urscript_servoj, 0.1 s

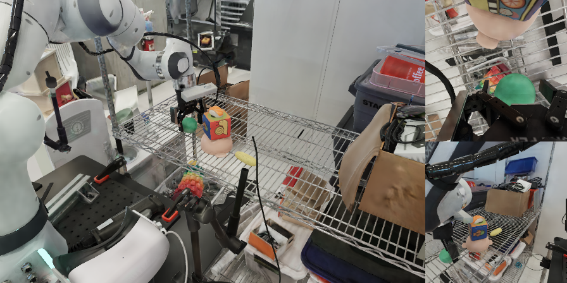R joints 25 60 -15 -78 6 133 -61, 695 144 25, -3 -15 -99, -96 26 -1, 88. Camera -96 -539 655, 67 49 -56, 59 -81 0
servoj([0.4378, 1.0497, -0.2542, -1.3572, 0.1015, 2.3178, -1.0730])
rq_move(0)

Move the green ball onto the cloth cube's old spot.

servoj([0.4396, 1.0404, -0.2547, -1.3665, 0.1011, 2.3178, -1.0741])
